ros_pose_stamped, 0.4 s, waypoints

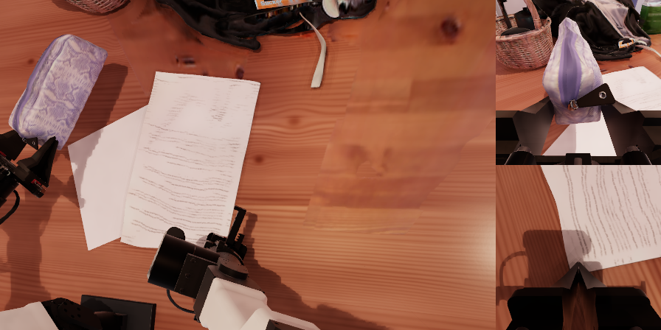R 136 121 14, 18 49 -86, 94 -35 0, 0. L 311 401 131, 83 -44 -34, -47 -88 0, 53. Camera 150 -250 744, 16 41 -90, 7 -91 -40
right_pose: {position: {x: 0.1364, y: 0.1209, z: 0.0143}, orientation: {x: -0.791, y: -0.550, z: -0.219, w: 0.155}}
right_gripper: {position: 0.0000}
left_pose: {position: {x: 0.3106, y: 0.4007, z: 0.1305}, orientation: {x: 0.795, y: -0.198, z: 0.556, w: 0.140}}
left_gripper: {position: 0.0532}

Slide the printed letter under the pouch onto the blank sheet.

right_pose: {position: {x: 0.1300, y: 0.1676, z: 0.0077}, orientation: {x: -0.773, y: -0.578, z: -0.207, w: 0.160}}
left_pose: {position: {x: 0.3110, y: 0.4004, z: 0.1305}, orientation: {x: 0.794, y: -0.200, z: 0.555, w: 0.146}}
left_gripper: {position: 0.0122}
